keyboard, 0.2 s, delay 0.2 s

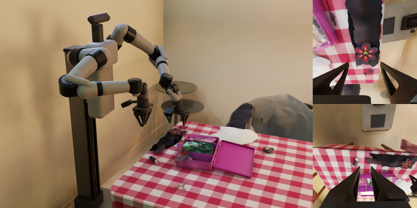R -64 676 1580, 0 100 -1, 38 1 93, 27. L 114 762 1788, 2 100 -2, -86 3 51, 84. Camera 837, 0 34 94, 100 0 0

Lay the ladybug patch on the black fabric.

R> d46 f14 s13 k3 q2 l2 L> d14 f12 w39 e5 x1
